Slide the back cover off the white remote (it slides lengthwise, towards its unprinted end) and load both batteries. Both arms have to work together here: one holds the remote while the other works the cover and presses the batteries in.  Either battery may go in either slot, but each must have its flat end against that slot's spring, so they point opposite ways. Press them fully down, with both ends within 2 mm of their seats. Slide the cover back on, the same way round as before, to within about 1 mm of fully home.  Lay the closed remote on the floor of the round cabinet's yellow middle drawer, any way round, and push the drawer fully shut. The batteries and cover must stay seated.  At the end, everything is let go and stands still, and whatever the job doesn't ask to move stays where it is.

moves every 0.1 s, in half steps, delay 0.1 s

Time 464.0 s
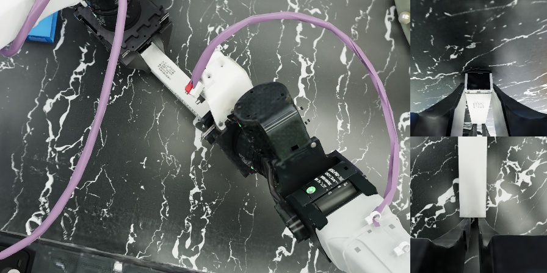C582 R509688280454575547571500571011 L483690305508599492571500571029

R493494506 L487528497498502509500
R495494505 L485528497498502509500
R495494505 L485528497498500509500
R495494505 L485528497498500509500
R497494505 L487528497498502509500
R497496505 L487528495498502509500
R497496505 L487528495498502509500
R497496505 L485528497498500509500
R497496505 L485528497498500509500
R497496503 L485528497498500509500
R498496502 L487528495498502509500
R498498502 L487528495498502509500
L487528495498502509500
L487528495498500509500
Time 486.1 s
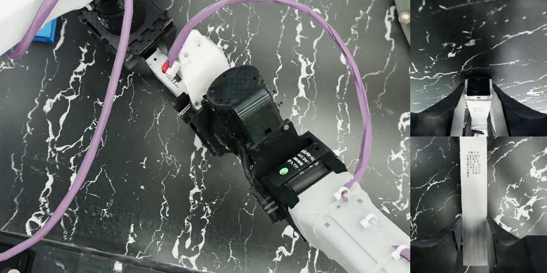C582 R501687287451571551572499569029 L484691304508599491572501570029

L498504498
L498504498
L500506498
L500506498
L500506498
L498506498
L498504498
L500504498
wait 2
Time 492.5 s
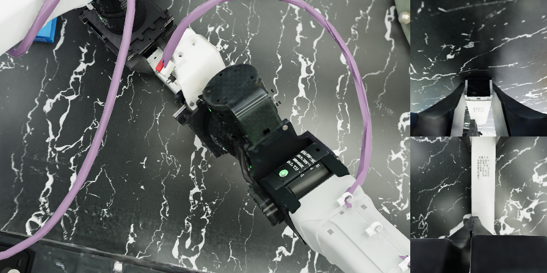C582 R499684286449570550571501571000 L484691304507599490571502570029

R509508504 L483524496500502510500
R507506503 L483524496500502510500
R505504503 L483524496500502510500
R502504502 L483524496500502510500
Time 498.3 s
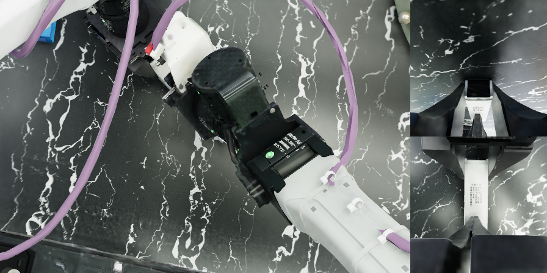C582 R495684293448568552571500570000 L485692303509599488572502570029

R512550479485496489500 L496530464487506505500
R515550476485496489500 L496528464487506505500
R515550476485496489500 L495528462487506505500
R517550474485496489500 L495528462487506505500
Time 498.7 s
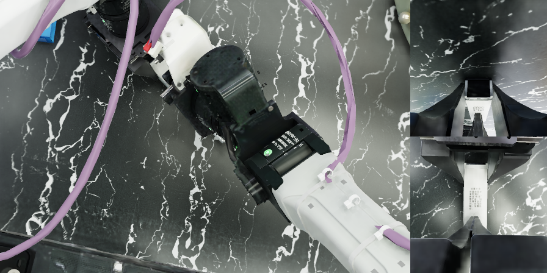C582 R495684293448567553571500570000 L485692303509599488572502570029

R517550474485496489500 L496528464487506505500
R517550476485496489500 L496528464487506505500
R517550476485498489500 L496528464487506505500
R517550476485498489500 L496528464487506505500
R517550476485498489500 L496528464487506505500
R517550476485498489500 L496528464487506505500
R517550476485498489500 L496528464487506505500
R512528483485498487514 L488530474492504508500
R508508492485500487510 L480532486496502511500
R522494479484500485509 L473532498501502514500
R533482466487500489500 L465534510504500518500
R555482444492500492500 L465532508504500518500
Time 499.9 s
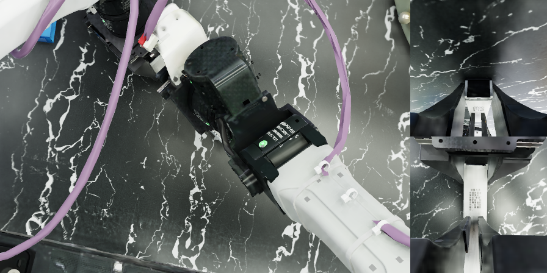C582 R495684293450572549571501570010 L485692303509599488572502570029

R570478431496500493500 L467532508504502518500
R565486436 L468532505504502518500
R562496441 L468532505504502518500
R559504452 L468532505504502518500
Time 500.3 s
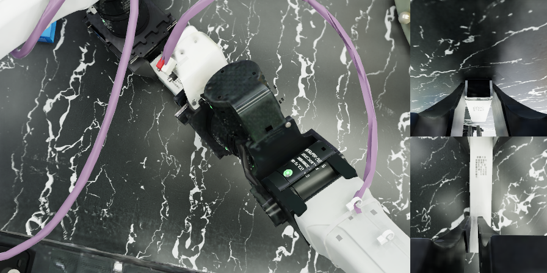C582 R501680285451572549571501571010 L485692303509599488572502570029

R563512451497500495500 L468532505504502518500
R556506457 L468532505504502518500
R538502471 L468532505504502518500
R533504474 L468532505504502518500
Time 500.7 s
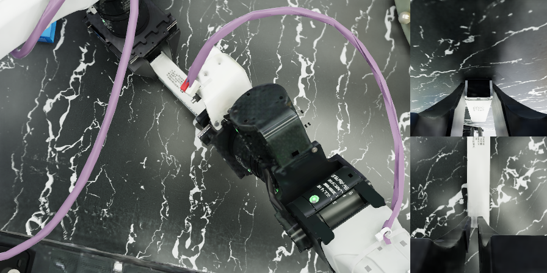C582 R507681279452573549572500570010 L485692303509599488572502570029

R529508475 L468532505504502518500
R530510477 L468532505504502518500
R525512482 L468532505504502518500
R519516485 L468532505504502518500
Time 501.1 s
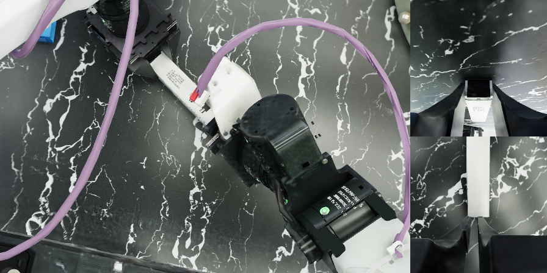C582 R510681277453573549572500570010 L485692303509599488572502570029

R517518486 L468534505504502518500
R516520490 L468532505504502518500
R511518495 L468532505504502518500
R510518498 L468532505504502518500
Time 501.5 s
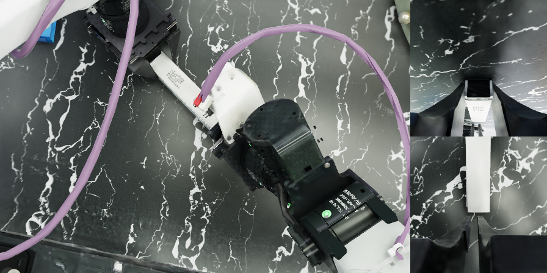C582 R511683276453574548572500569010 L485692303509599488572502570029

R509516496 L468532505504502518500
R511516495 L468532505504502518500
R511518493 L468532505504502518500
R513518493 L468532505504502518500
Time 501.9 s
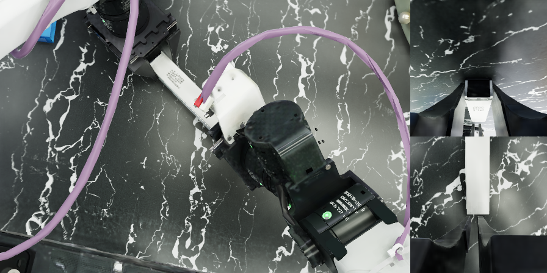C582 R511683276453573550572499569010 L485692303509599488572502570029

R513518493 L468532505504502518500
R512518491 L468532505504502518500
R511516493 L468532505504502518500
R505510495 L468532505504502518500
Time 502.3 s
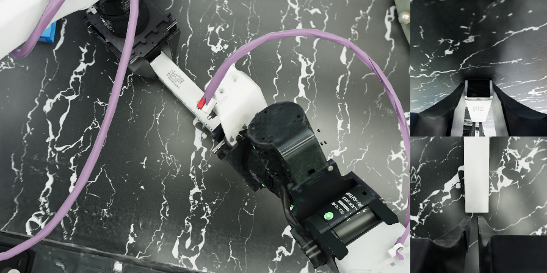C582 R512684275453573549572499570010 L485692303509599488572502570029

R502504500 L468532505504502518500
L468532505504502518500
L468532505504502518500
L468532505504502518500
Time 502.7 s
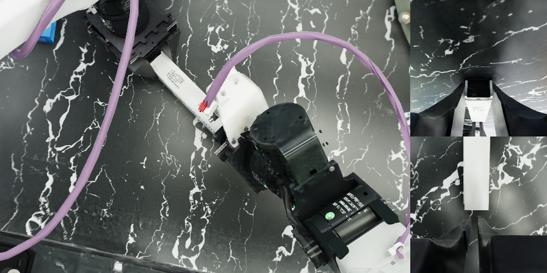C582 R512685275453574548571499570010 L485692303509599488572502570029

L468532505504502518500
L468532505504502518500
R500498500500500500534 L468532505504502518500
R500500500500500500534 L468532505504502518500
R500500498500500500526 L468532505504502518500
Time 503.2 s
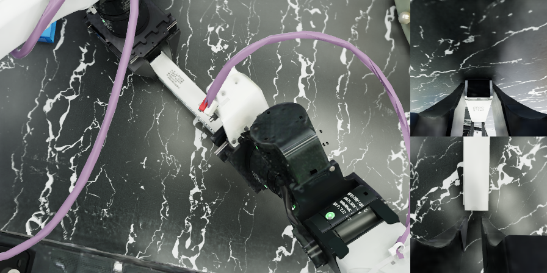C582 R512685275453574548571499570042 L485692303509599488572502570029

L468532505504502518500
L468532505504502518500
L468532505504502518500
L468532505504502518500
R498502502 L468532505504502518500
R495506507 L468532505504502518500
R487508515 L468532505504502518500
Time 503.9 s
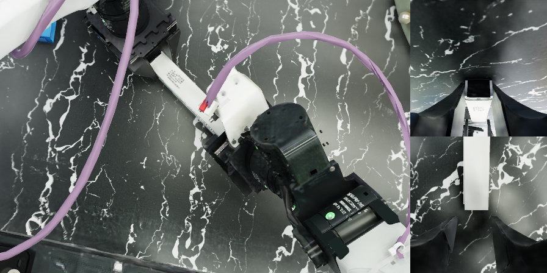C582 R512685275453574548571499570044 L485692303509599488572502570029

R482508520 L468532505504502518500
R477502526500502502500 L468532505504502518500
R474488530 L468532505504502518500
R469478536507502505500 L468532505504502518500
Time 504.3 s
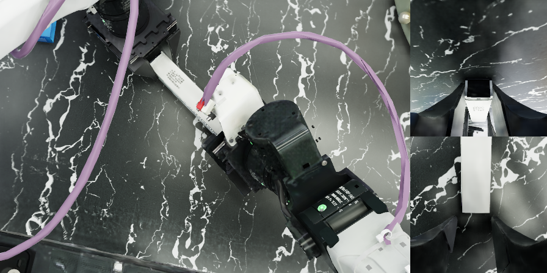C582 R512690275454576546571500570044 L485692303509599488572502570029

R469476536507502505500 L468532505504502518500
R471480533507502505500 L468532505504502518500
R470482531505502505500 L468532505504502518500
R473482525505502505500 L468532505504502518500
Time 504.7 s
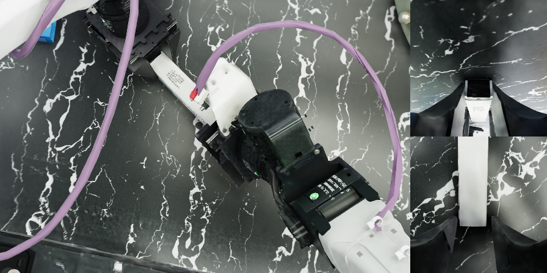C582 R510690278454576546571500570044 L485692303509599488572502570029

R476480522505502505500 L468532505504502518500
R479478517505502505500 L468532505504502518500
R481478517505502505500 L468532505504502518500
R481478517505502505500 L468532505504502518500
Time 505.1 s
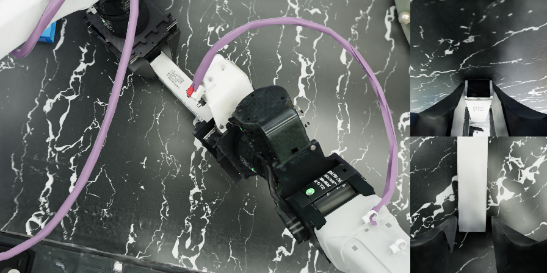C582 R509690279454576546571500571044 L485692303509599488572502570029

R481478517505502505500 L468532505504502518500
R483482514505502503500 L468532505504502518500
R490490509 L468532505504502518500
L468532505504502518500
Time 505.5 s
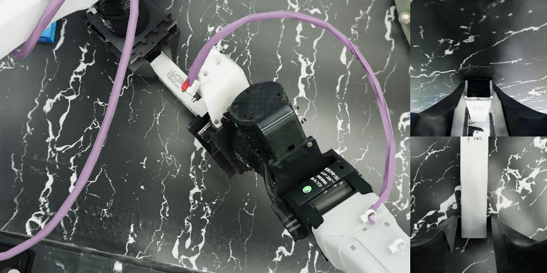C582 R507687281452573548571500571044 L485692303509599488572502570029

R504504499 L468532505504502518500
R504502499 L468532505504502518500
L468532505504502518500
L468532505504502518500
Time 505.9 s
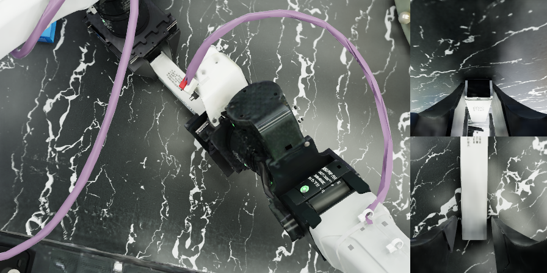C582 R507687281453573549572500570044 L485692303509599488572502570029

R502502500498500500481 L468532505504502518500
R502502498498500500481 L468532505504502518500
R502502498498500500485 L468532505504502518500
L468532505504502518500
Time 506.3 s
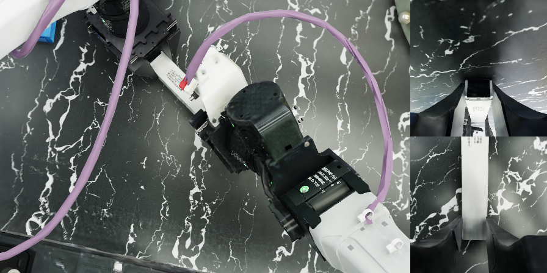C582 R506687281452573548572500570028 L485692303509599488571502570029

L468532505504502518500
L468532505504502518500
R502502500500500500507 L468532505504502518500
L468532505504502518500
L468532505504502518500
L468532505504502518500
L468532505504502518500
L468532505504502518500
L468532505504502518500
L468532505504502518500
R500502498500500500514 L468532505504502518500
R500502498500500500514 L468532505504502518500
R502502498500500500512 L468532505504502518500
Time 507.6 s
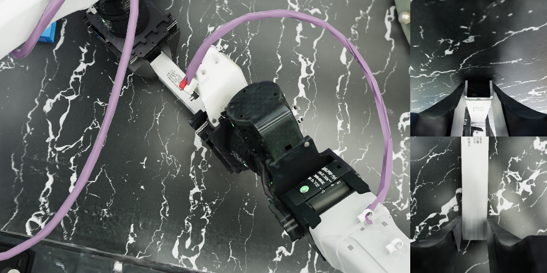C582 R506687281452573548572500570041 L485692303509599488571502570029

R502502500 L468532505504502518500
L468532505504502518500
L468532505504502518500
L468532505504502518500
R511498487 L468532505504502518500
R518496480 L468532505504502518500
R523492474 L468532505504502518500
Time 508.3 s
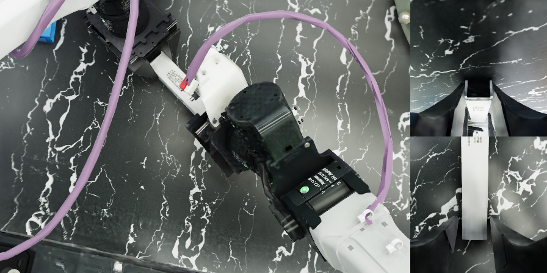C582 R507688280453574548572500570041 L485692303509599488571502570029

R517480484 L468532505504502518500
R517468486 L468532505504502518500
R523468483 L468532505504502518500
R523478483 L468532505504502518500
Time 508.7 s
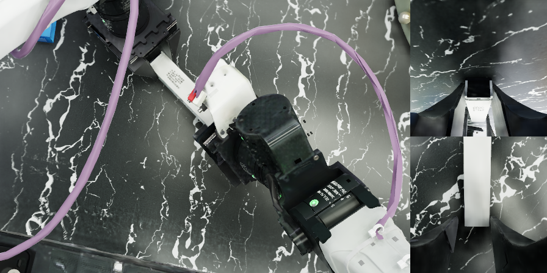C582 R509687278453573549572500570041 L485692303509599488571502570029

R519490485 L468532505504502518500
R512498491 L468532505504502518500
R510502491 L468532505504502518500
R509498494 L468532505504502518500
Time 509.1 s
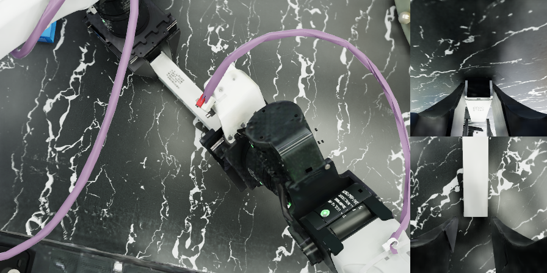C582 R511685276452573550572500569041 L485692303509599488571502570029

R509498494 L468532505504502518500
R507498496 L468532505504502518500
R507498494 L468532505504502518500
R505496495 L468532505504502518500
R501494496 L468532505504502518500
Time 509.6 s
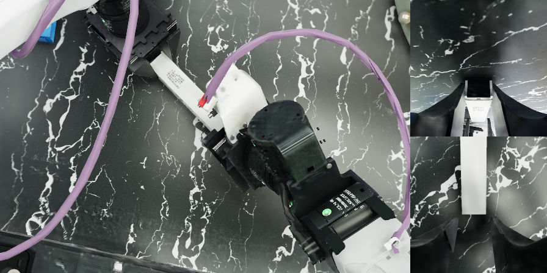C582 R512686276453573549572500569041 L485692303509599488571502570029

R500496498 L468532505504502518500
L468532505504502518500
L468532505504502518500
L468532505504502518500
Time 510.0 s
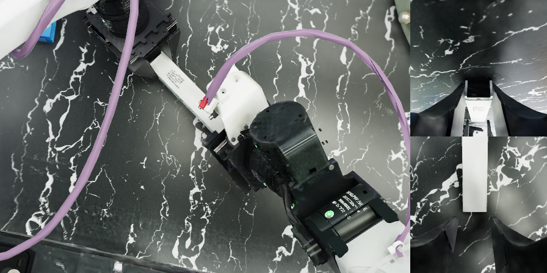C582 R512685276453573549572500570041 L485692303509599488571502570029

R498500500500500500469 L468532505504502518500
R500500500500500500469 L468532505504502518500
R498500500500500500476 L468532505504502518500
L468532505504502518500
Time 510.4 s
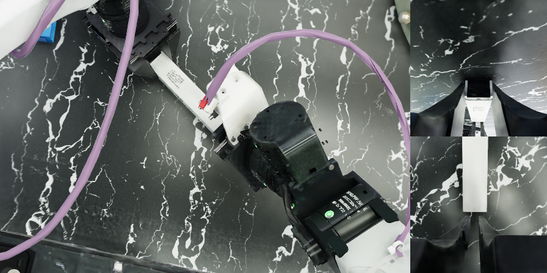C582 R512685276453573549572500570011 L485692303509599488571502570029

L468532505504502518500
L468532505504502518500
L468532505504502518500
R498500502 L468532505504502518500
L468532505504502518500
R497502505 L468532505504502518500
R495502505 L468532505504502518500
R494500510 L470532505504502518500
R491498512502500502500 L470532503504502516500
R487494515505500503500 L473532498502502516500
R482488520507500505500 L476532493499504515500
R479484525510500506500 L479532490499504515500
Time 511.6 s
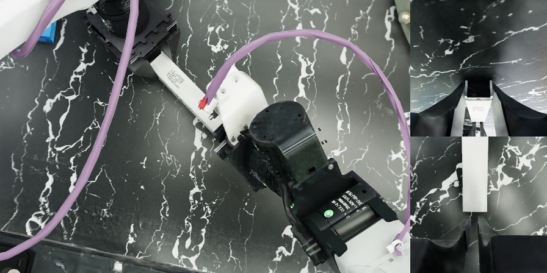C582 R512685276453574548572500570011 L485692303509599488571502570029

R478480532512500508500 L480532486497504513500
R478480530510500508500 L479532488497504513500
R477476532512500509500 L480532486494504512500
R475474532512500509500 L481532482494504512500
